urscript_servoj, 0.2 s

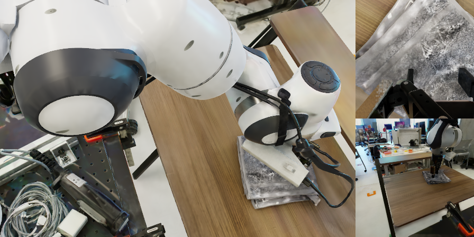R joints -4 55 2 -91 -2 147 -35, 677 -18 28, 1 0 -100, -55 83 0, 64. Camera 337 -319 862, 15 50 -85, 96 -29 0
servoj([-0.0669, 0.9670, 0.0386, -1.5885, -0.0357, 2.5655, -0.6044])
rq_move(70)

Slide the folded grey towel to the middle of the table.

servoj([0.0487, 0.9922, 0.0322, -1.5343, -0.0390, 2.5273, -0.4882])
rq_move(69)
